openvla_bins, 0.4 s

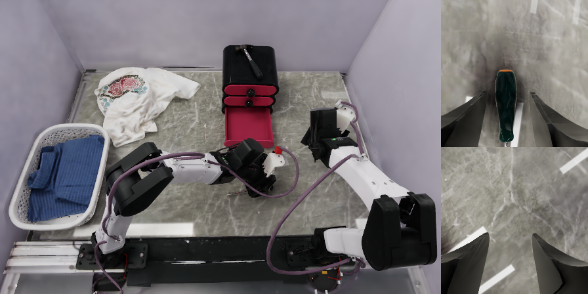R 328 -15 884, 42 -21 88, 82 51 -27, 56. L 147 126 883, 77 30 57, 17 75 -63, 53. Camera 860, 2 -50 -86

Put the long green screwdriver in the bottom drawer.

128 128 128 128 128 128 172 128 130 130 128 129 128 143
